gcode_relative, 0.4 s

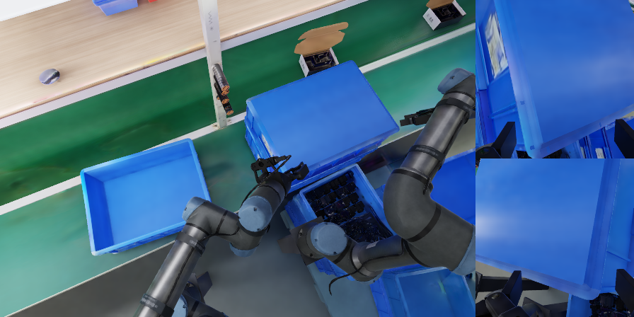R 264 -684 393, 36 65 -67, 22 -76 -61, 88. L 262 -241 397, 37 -64 -67, -22 -76 61, 88. Camera 91 20 1270, 29 -12 -95, -39 -92 0

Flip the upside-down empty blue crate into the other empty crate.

T1 G91 G1 X0.6 Y0.4 Z-14.5
T2 G91 G1 X1.0 Y0.6 Z-14.4
